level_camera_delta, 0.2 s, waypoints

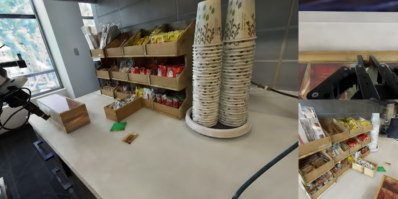R -539 281 616, 28 89 35, -78 0 63, 17. Camera 329, -5 38 92, 99 12 0

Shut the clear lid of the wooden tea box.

R492460494500500500520
